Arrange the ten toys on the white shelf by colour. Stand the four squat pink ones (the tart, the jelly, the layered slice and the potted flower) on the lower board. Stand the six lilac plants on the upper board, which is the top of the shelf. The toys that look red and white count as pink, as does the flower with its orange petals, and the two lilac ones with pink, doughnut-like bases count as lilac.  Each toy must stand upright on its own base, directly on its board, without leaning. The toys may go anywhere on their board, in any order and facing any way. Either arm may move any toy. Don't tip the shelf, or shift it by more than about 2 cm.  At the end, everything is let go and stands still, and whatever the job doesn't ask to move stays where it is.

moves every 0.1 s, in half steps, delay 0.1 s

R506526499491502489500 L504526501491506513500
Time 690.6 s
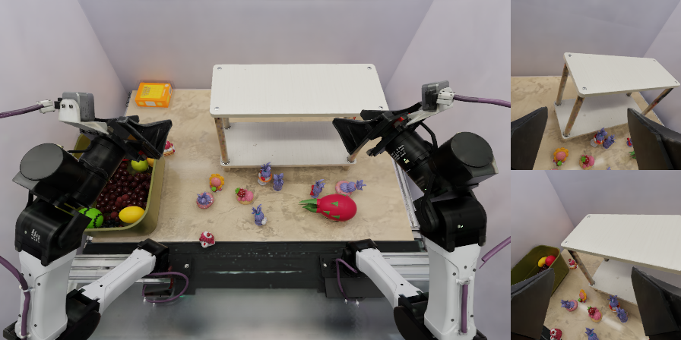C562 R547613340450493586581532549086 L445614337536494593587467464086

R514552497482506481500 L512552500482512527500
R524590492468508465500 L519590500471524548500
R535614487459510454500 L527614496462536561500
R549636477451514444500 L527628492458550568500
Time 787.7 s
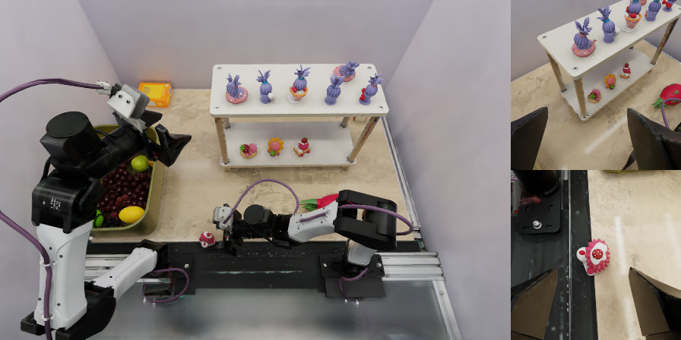C562 R466728309409540506507501600080 L454624342561515578578500438086

R424538503504496512500
R427522502505496518500
R441498502505496518500
R449486505505498518500
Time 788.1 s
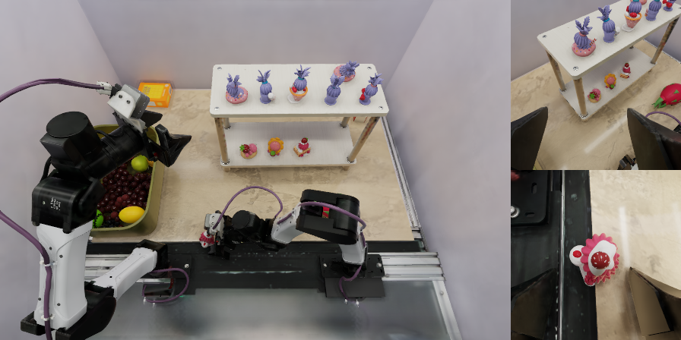C562 R458738309408539504505502600080 L454624342561515578578499438086

R467488502504498512500
R478488500503500509500
R484488499503500507500
R487488498
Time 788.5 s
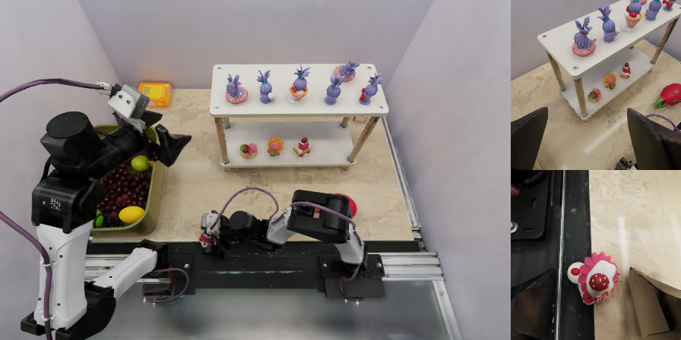C562 R455738310407536504505501600080 L454624342561515578578499438086

R486488500
R487488501
R487488501
R489490502
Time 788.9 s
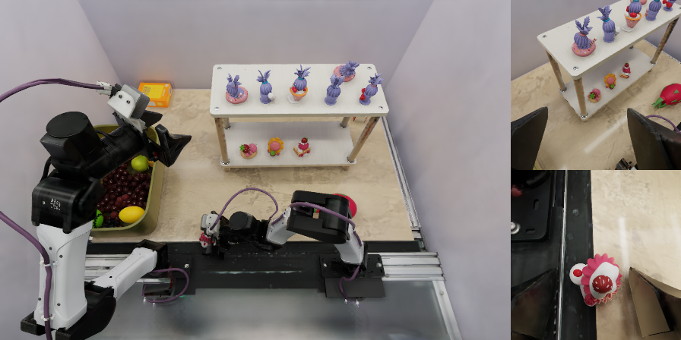C562 R455738309407536503504501600080 L454624342561515578578499438086

R492490504
R495492504
R498496503
hold
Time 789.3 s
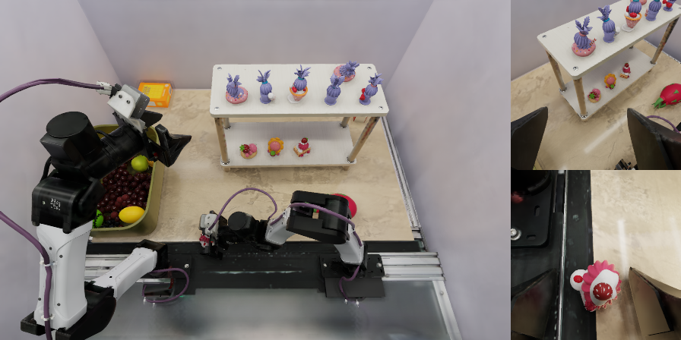C562 R454737309406535504505500600080 L454624342561515578578499438086

hold
hold
R500500500500500500460
R500500500500500500460
R500500500500500500460
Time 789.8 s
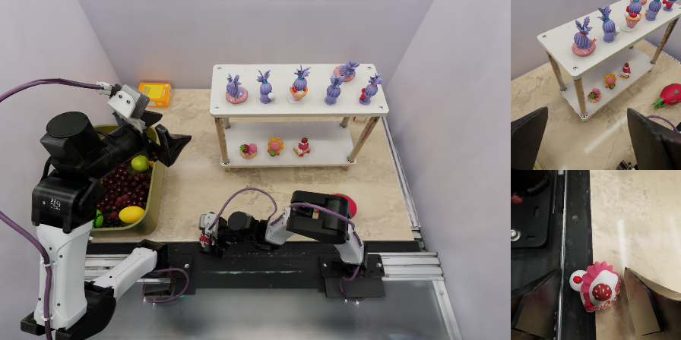C562 R454737310406535504505500600052 L454624342561515578578499438086

R500500500500498500460
R500500500500498500460
R500500500500498500460
R503470499
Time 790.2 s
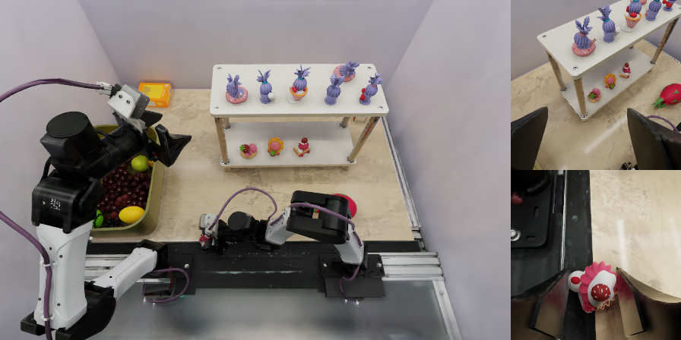C562 R454737310406535504505500600052 L454624342561515578578499438086

R503442499
R529406510498508499490
R554372524500518500490
R596378551501538503490
R635418575498556496490
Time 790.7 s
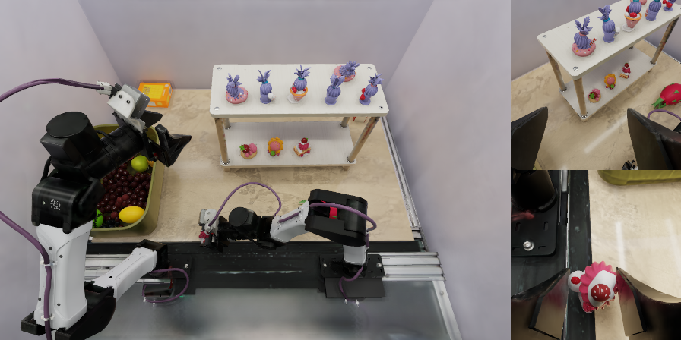C562 R457719311405530508508498600052 L454624342561515578578499438086

R666480597493574488490
R674514607488582485490
R675518608489586488490
R674510610490588493490
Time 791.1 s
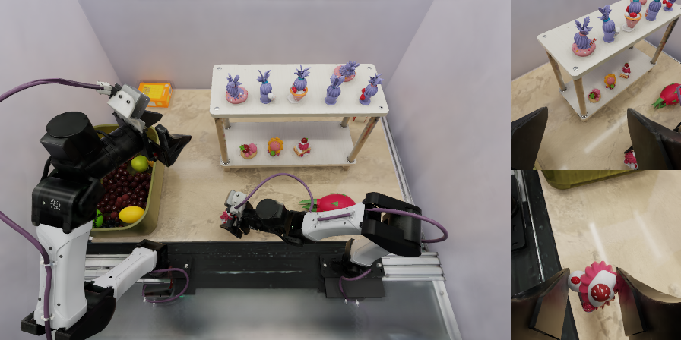C562 R479713325414532539541498591052 L454624342561515578578499438086

R674504610493590496490
R676506607492592497490
R681514603493592496490
R685518598492592494490
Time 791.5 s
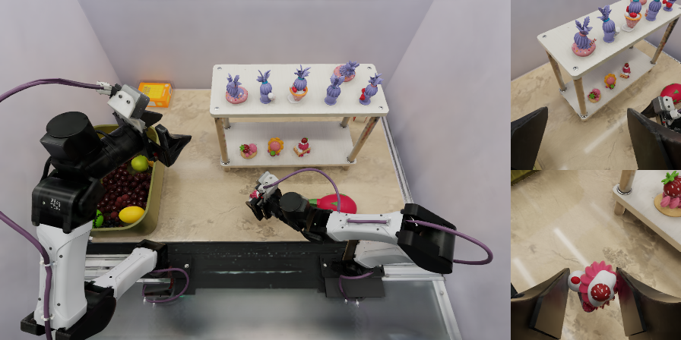C562 R502709342436530571574499567052 L454624342561515578578499438086

R687522595492592494490
R686520589491592496490
R686520585491592496490
R685520579491590496490
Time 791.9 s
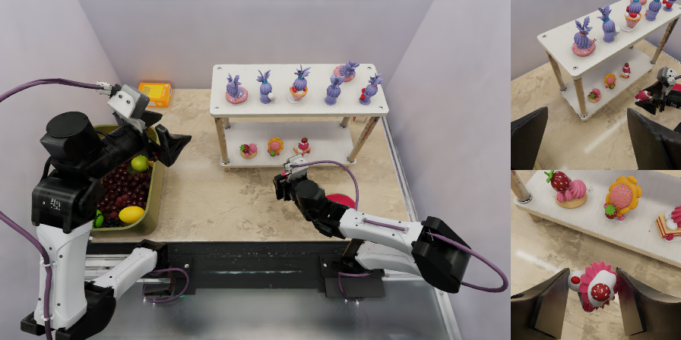C562 R528709358473531591596499529052 L454624342561515578578499438086

R680512580494588498490
R672504585496584499490
R650506592497574501490
R635510594499564502490
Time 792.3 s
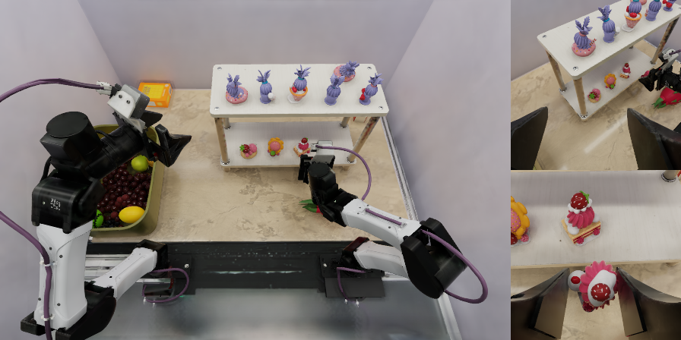C562 R554710372514534593599497486052 L454624342561515578578499438086

R597512593501542503490
R566508592504526505490
R537508575508512506490
R516512559508502506490
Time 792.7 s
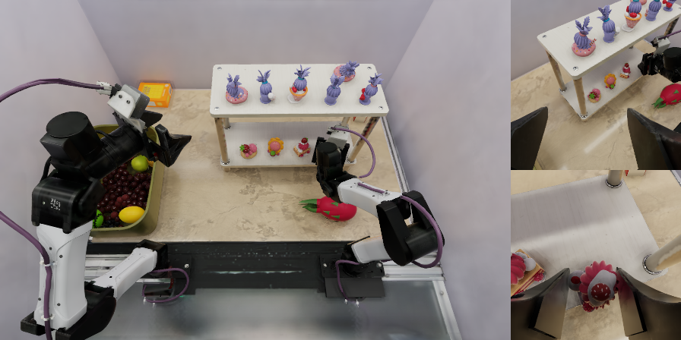C562 R568715386532537587594496467052 L454624342561515578578499438086

R506514535507498504490
R502512523505496503490
R501506517508498503490
R501506513506498502490
